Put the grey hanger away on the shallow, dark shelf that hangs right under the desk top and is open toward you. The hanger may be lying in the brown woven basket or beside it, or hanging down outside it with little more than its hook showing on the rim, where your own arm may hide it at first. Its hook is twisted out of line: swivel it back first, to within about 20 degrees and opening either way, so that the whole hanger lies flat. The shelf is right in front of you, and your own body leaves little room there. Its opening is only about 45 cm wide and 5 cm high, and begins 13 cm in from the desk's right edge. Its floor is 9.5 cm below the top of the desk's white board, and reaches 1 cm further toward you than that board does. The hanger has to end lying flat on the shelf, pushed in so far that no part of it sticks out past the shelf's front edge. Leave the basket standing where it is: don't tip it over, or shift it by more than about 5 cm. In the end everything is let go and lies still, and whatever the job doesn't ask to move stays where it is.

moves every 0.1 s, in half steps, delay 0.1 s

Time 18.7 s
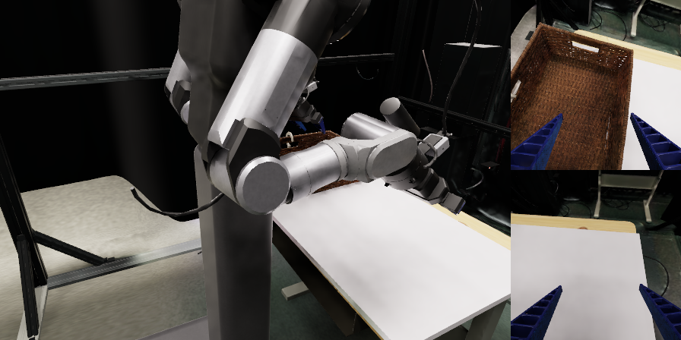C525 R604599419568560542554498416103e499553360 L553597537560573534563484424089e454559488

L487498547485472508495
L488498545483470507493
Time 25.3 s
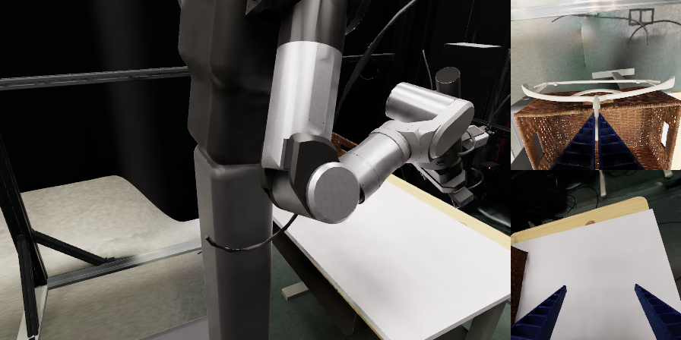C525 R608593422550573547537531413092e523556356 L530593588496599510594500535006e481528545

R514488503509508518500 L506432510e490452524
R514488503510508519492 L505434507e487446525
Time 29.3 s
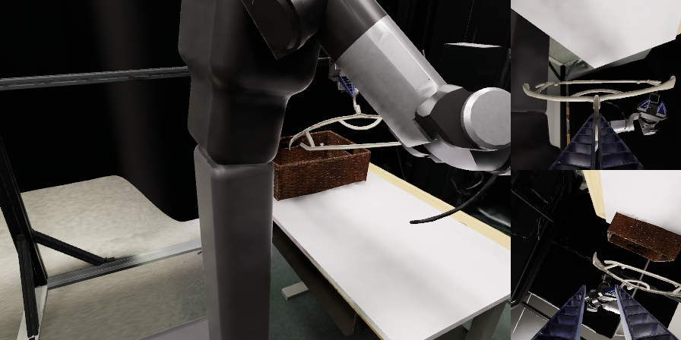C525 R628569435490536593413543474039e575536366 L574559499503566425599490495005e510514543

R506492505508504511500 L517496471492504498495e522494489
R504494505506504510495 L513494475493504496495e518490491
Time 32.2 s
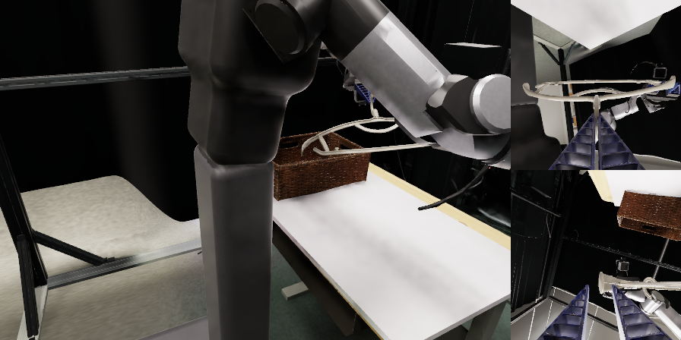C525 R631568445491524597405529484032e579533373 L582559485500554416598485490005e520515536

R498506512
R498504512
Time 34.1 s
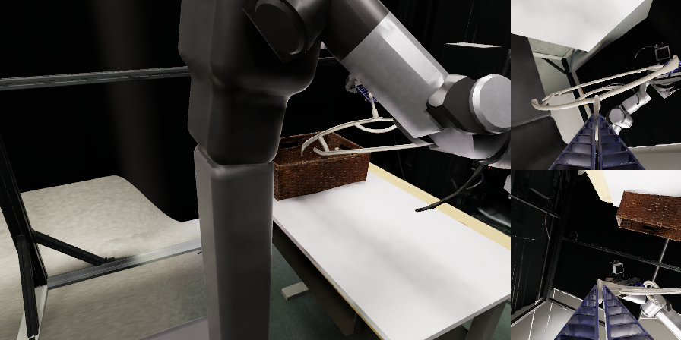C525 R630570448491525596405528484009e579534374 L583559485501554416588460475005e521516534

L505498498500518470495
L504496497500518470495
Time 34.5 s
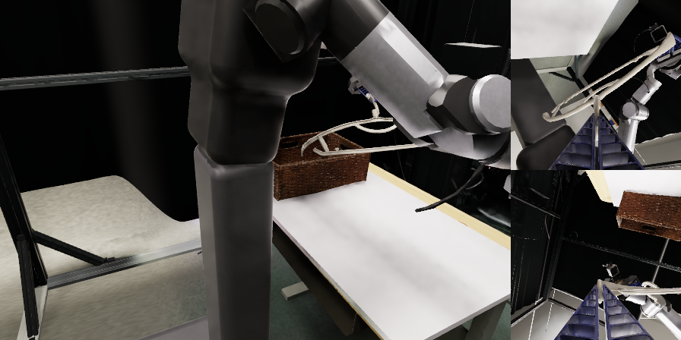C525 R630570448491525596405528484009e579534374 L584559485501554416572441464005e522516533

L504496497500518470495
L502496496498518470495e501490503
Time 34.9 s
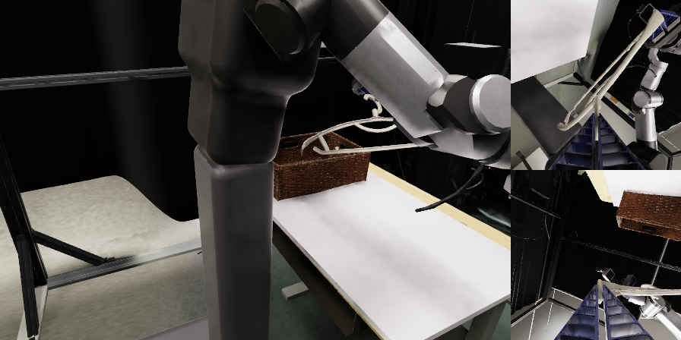C525 R630570448491525596405527484008e579534374 L584558484502552415549425455005e523515533

L501498498500518469495
L501496498500520469495
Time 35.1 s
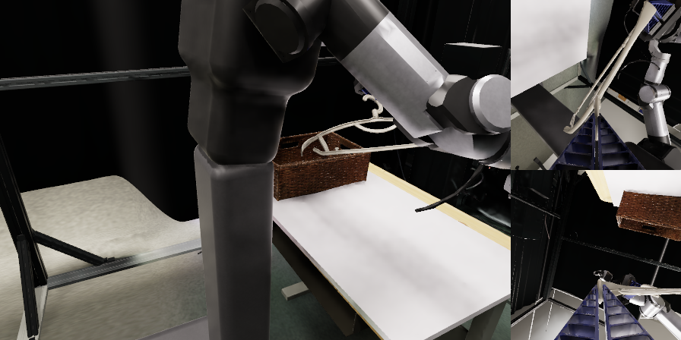C525 R630570448491524596405527484008e579534374 L585557484502553415537421452005e523514533

L501496498500518470495
L499496497500518470495
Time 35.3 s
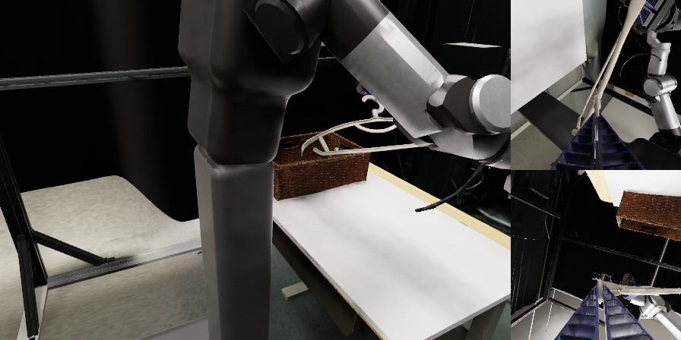C525 R630570448491524597405527484008e579534374 L585557484502552415523417449005e523514533

L499496497500520470495
L499496497500520470495
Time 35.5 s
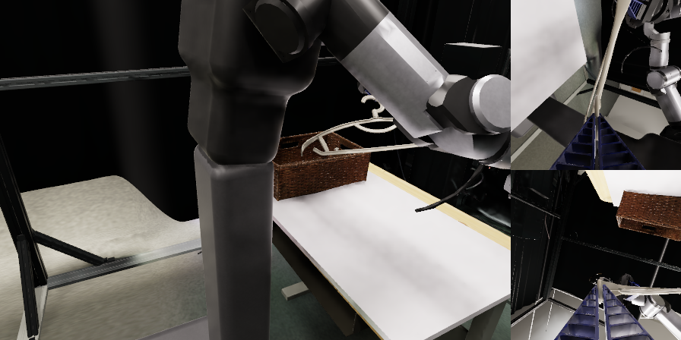C525 R630569448491524597405527484008e579534374 L585556483502552415510415448005e524514533

L499496497500520470495
L497496496499520468495
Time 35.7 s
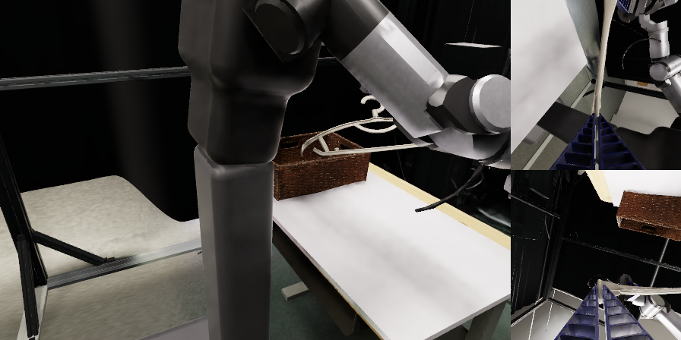C525 R630570448491524596405527484008e579534374 L585556483502552414496415448005e524514532

L496498498500510482525e494496508
L498500499499502497525e496494507
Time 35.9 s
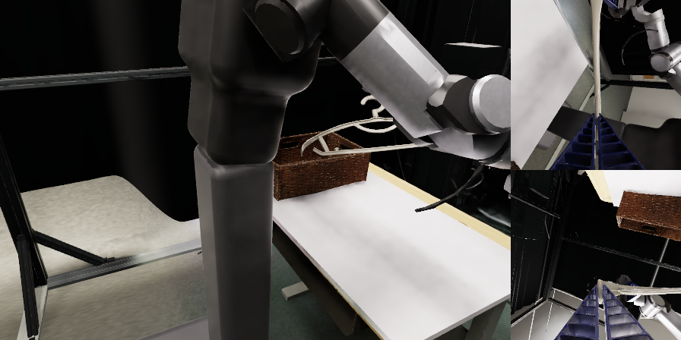C525 R630570448491524596405527484008e579534374 L585555483502551414484415449009e524514533

L497504501501500503518
hold
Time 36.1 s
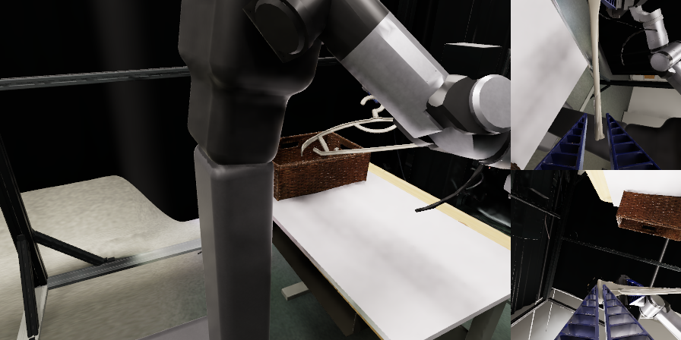C525 R630570448491524596405527484008e579534374 L585555483502551414483416449028e523514533

hold
hold
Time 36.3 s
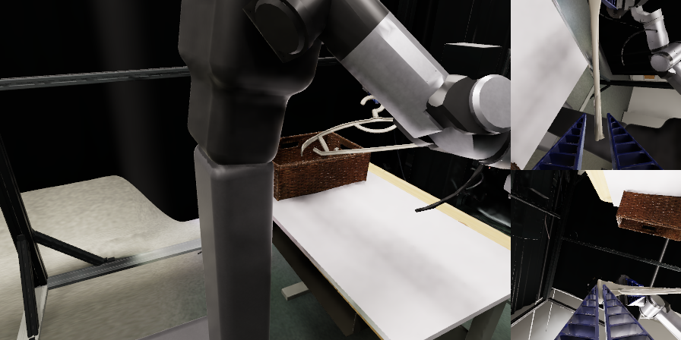C525 R630570448491524596405527484008e579534374 L585555483502551414484416449029e523514533

hold
L497488523500500500506
L498474544500500500506
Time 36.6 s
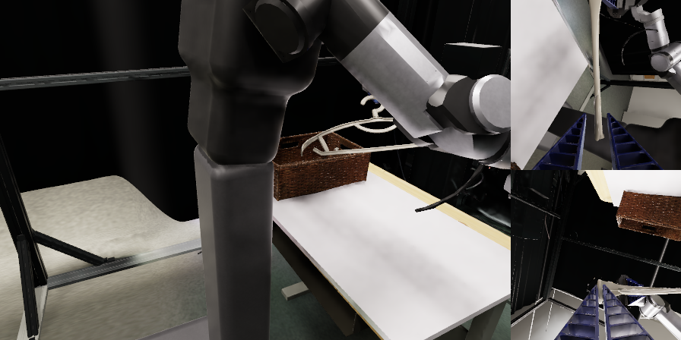C525 R630570448491524596405527484008e579534374 L585555483502551414484415449030e523513533

L502462562501500498513
L503456567499500497510
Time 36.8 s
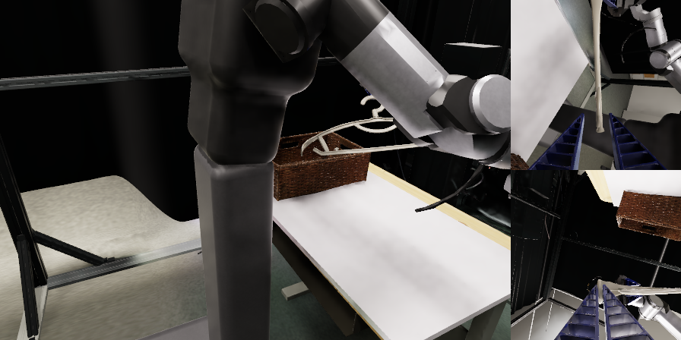C525 R630570448491524596405527484008e579534374 L584553489501552414484416449037e524511533

L506472541498498499505
L505492512
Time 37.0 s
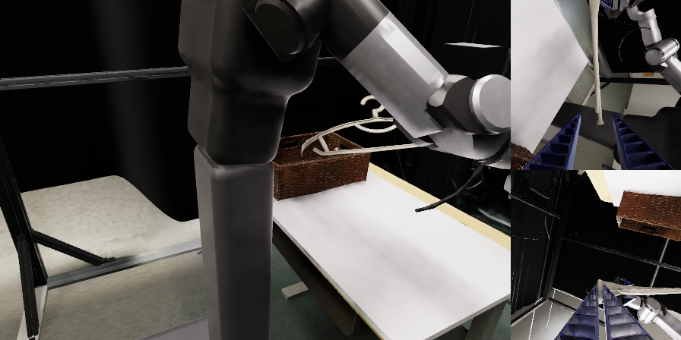C525 R630570448491524596405527484008e579534374 L584548495502551414483415450043e527507532

hold
hold
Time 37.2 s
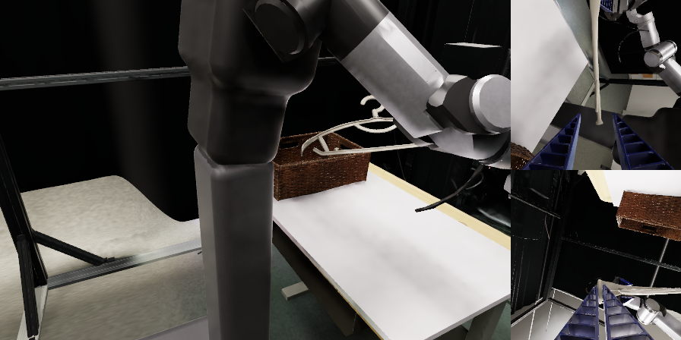C525 R630570448491524596405527484008e579534374 L584548496502551414484415450043e528506531

hold
R484510487493504505493
R479510484492504507493
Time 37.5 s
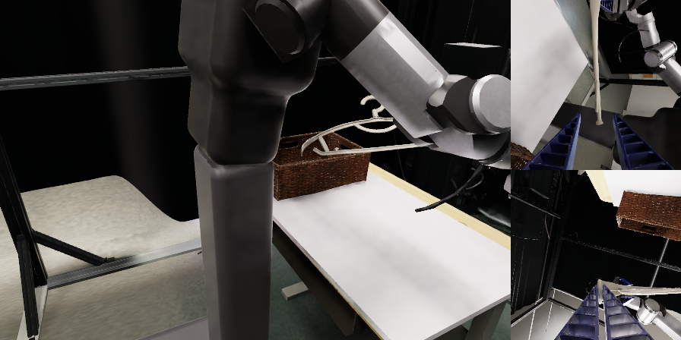C525 R630570448491525596405526484008e578535373 L584548496502551414483415450043e528506531

R459518474486506509493
R463514476487510511493
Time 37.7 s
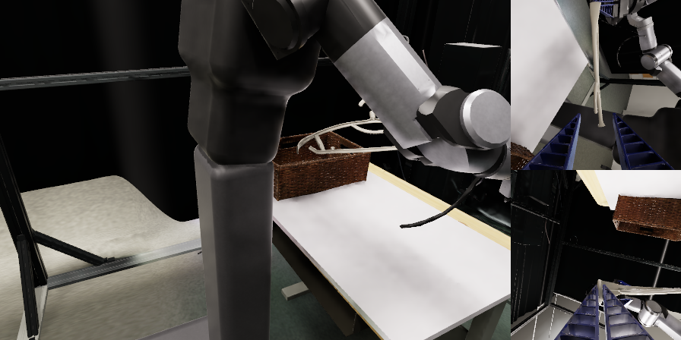C525 R627571446492529595404522485008e573539368 L584548496502551414483415450043e528506531

R451522468485510512493
R448522466481510515493
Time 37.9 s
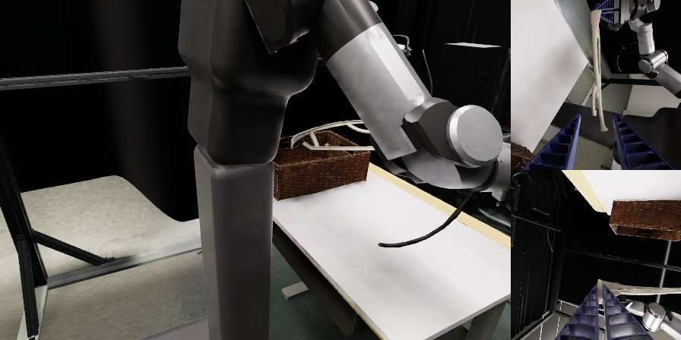C525 R623573443494533594402516488008e566543361 L585548496502551414483415450043e528506531

R452520471483508511493
R451520472483508511493
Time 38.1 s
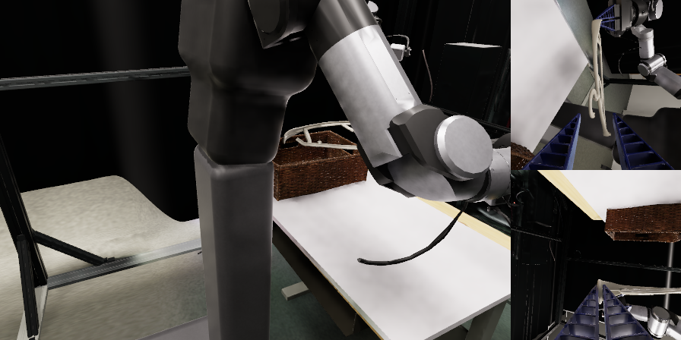C525 R618576440496540592401510491008e560544355 L585548496502551414483415450043e528506531

R445522467481510515493
R454520472485508512493
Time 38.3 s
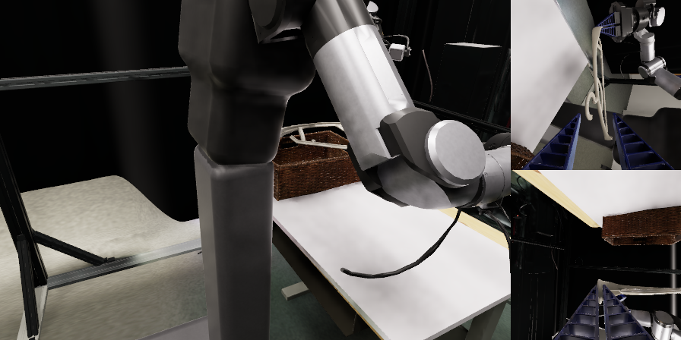C525 R613578437497545589400504495008e555544350 L585548496502551414483415450043e528506531

R454520472485510512493
R448522466481512515493
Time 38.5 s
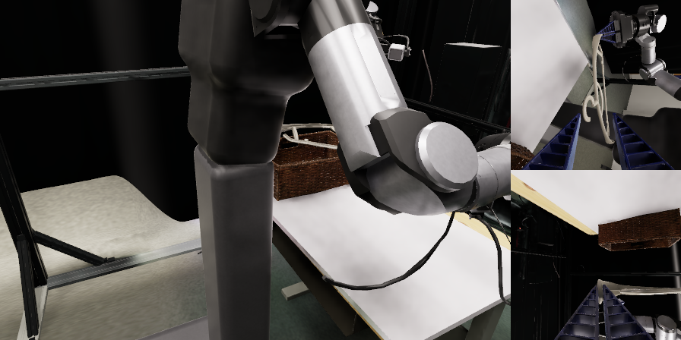C525 R608580434498550586400499498008e550544346 L585548496502551414483415450043e528506531

R452518471483508511493
R454518472484508514493
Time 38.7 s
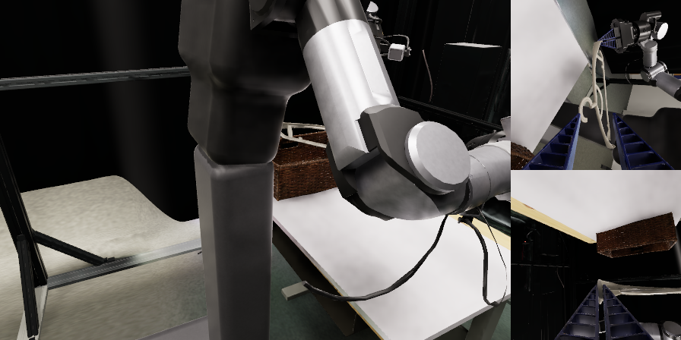C525 R603583430498556583400493503008e545542341 L585548496502551414483415450043e528506531

R448522466480512517493
R454520472485510512493
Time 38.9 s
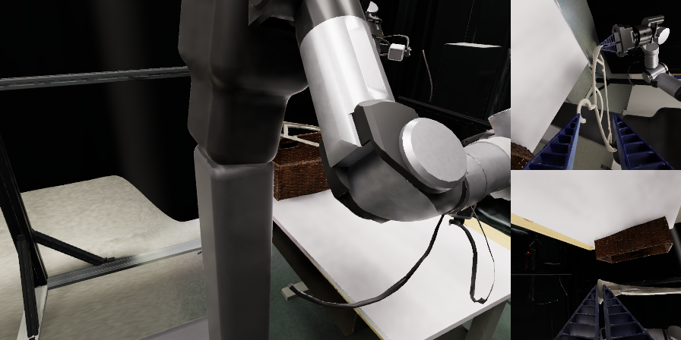C525 R598585427498561579401487507008e542541338 L585548496502551414483415450043e528506531

R453516473485508512493e464490479
R448522466480512517493
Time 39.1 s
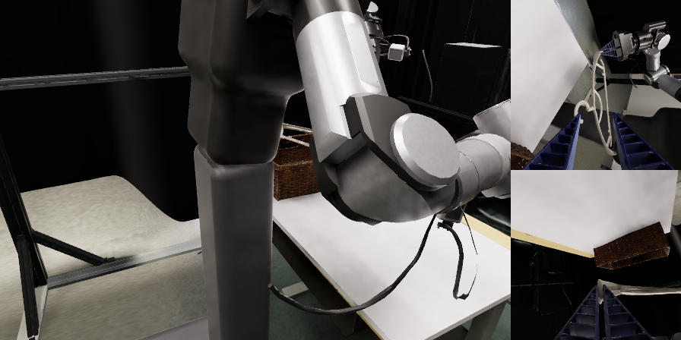C525 R593587424498566575402483512008e538539335 L585548496502551414483415450043e528506531

R453518473485508512493
R454518472485508512493
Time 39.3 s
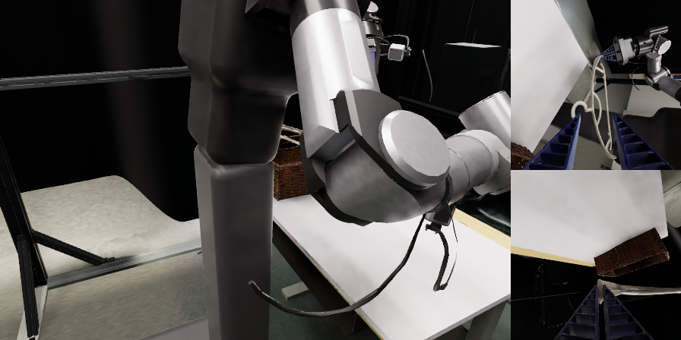C525 R588589421497571571404478517008e534538333 L585548496502551414483415450043e528506531

R448522466480512517493
R454518472484510514493
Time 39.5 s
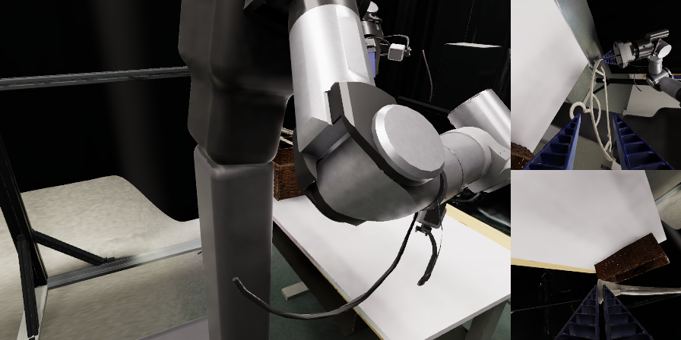C525 R583591417495575566406474523008e532536331 L585548496502551414483415450043e528506531

R451518472484508514493
R445522467480510517493
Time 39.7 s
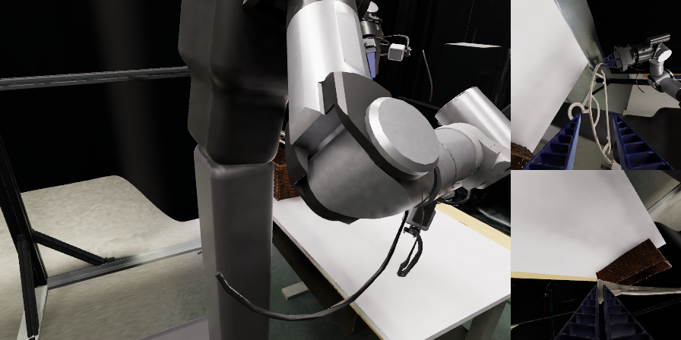C525 R579593414494579562409471528008e529534329 L584548496502551414483415450043e528506531

R451518472484508514493
R451518472484508514493
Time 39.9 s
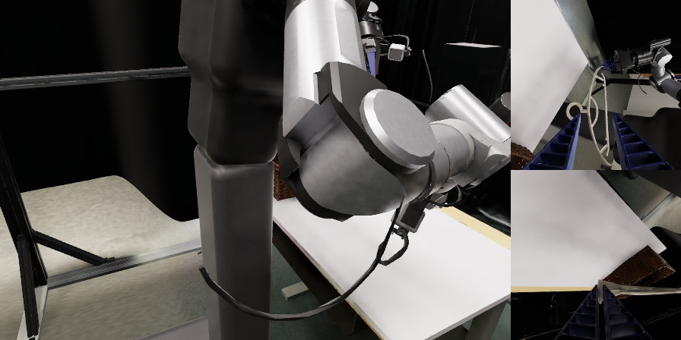C525 R574596411492582556412468534008e527532327 L584548496502551414483415450043e528506531

R443524466480512517493
R449520473484508514493
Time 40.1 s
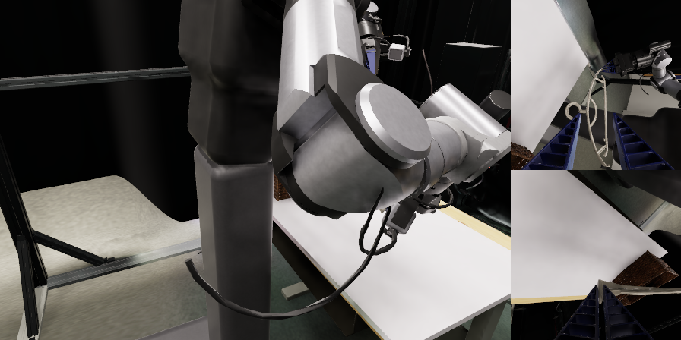C525 R569598408490585551415466540008e525530326 L584548496502551414483415450043e528506531

R449518473485508515493
R445522467482510518493
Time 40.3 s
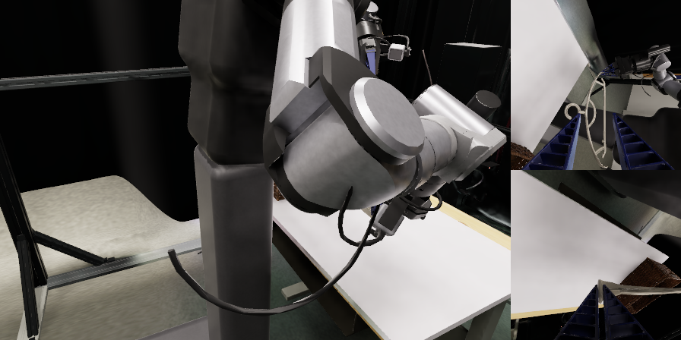C525 R564600405487588546418464545008e523529325 L584548496502551414483415450043e528506531

R449520472484508514493
R450518474484508514493e477500501
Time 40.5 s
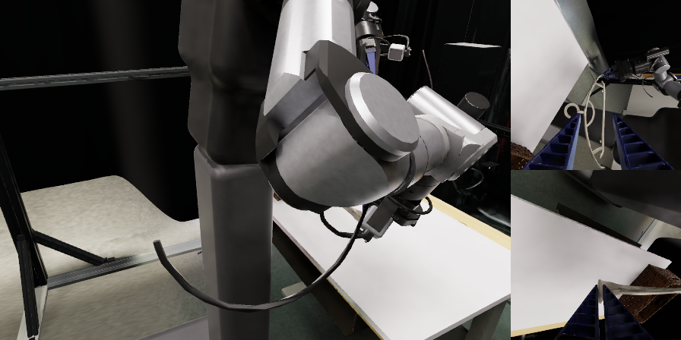C525 R559602401483590541422462551008e521528325 L584548496502551414483415450043e528506531

R442522468482512518493e476502503
R452518475485510515493
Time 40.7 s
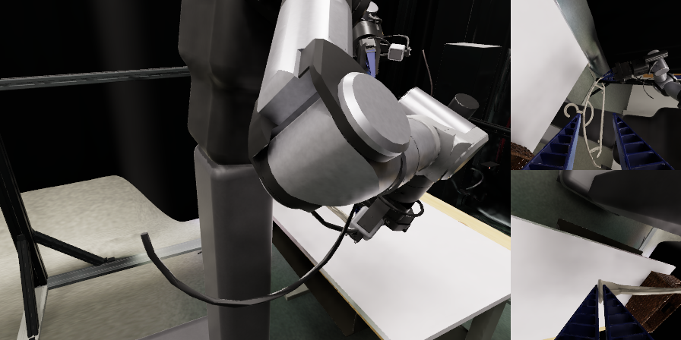C525 R554604398480591536426462556008e519527325 L584548496502551414483415450043e528506531

R450518474485510515493
R449520473483510516493
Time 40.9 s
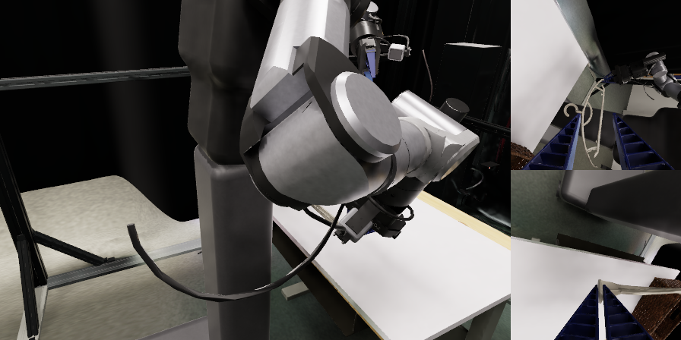C525 R549606395476592531431462561008e517527325 L584548496502551414483415450043e528506531

R450518474485508515493
R472508488494504508493
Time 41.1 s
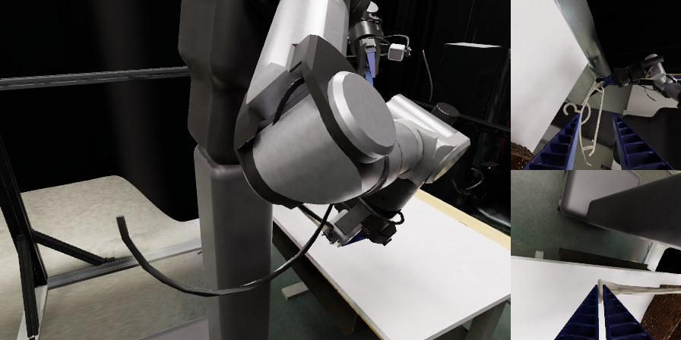C525 R544608392472592526435462566008e516527325 L584548496502551414483415450043e528506531

R476508490492504507493
R474510489491506509493
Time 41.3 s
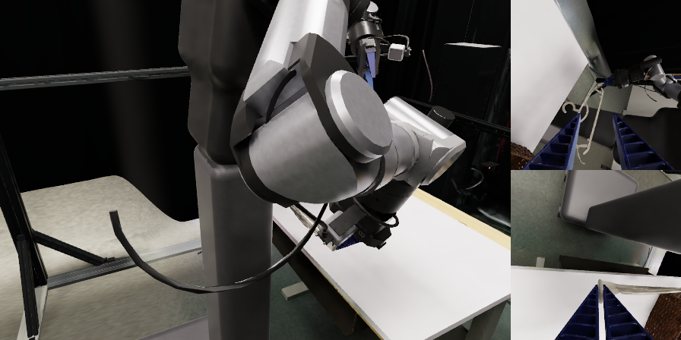C525 R542609390470592524438462568008e515527325 L584548496502551414483415450043e528506531

R473508491494504508493
R480508490495504506493
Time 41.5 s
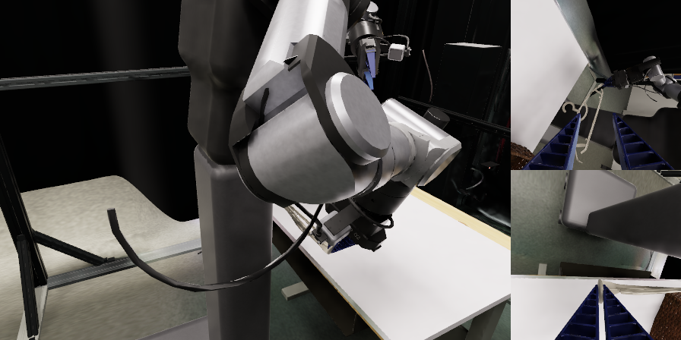C525 R539610389468592522440463571008e515527325 L584548496502551414483415450043e528506531

R482506491495504504493
R486506493495502504493
